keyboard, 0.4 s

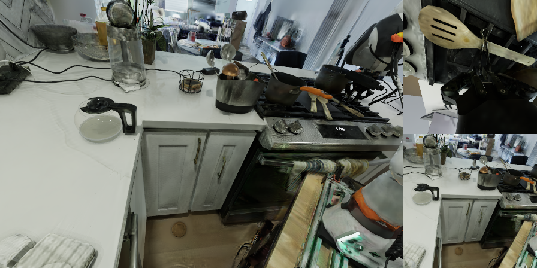R 915 325 871, 21 97 15, -46 -3 89, 25. Camera 379, 10 63 77, 99 -15 0

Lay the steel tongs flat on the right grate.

> a29 r78 s4
